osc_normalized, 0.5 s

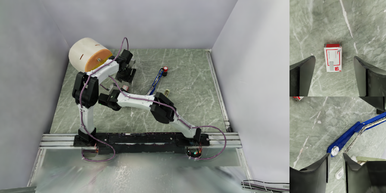R 253 57 80, 72 -26 -64, 44 -55 71, 22. L 384 108 65, 30 -12 -95, -34 -94 2, 64. Camera -185 -7 936, 46 -1 -89, -1 -100 1

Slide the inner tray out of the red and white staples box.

[0.116, 0.285, -0.148, -0.320, -0.084, 0.372, 0.50, 0.003, -0.001, -0.002, -0.003, -0.001, -0.004, -0.49]
